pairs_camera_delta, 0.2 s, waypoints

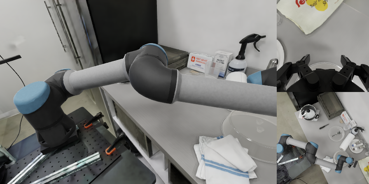R 634 123 489, 49 79 37, -33 56 -76, 85. Camera 545, -12 -82 -56

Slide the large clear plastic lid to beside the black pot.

position x=-2 y=+21 z=+14 rotation rx=+0.3 ry=-0.3 rz=-0.2
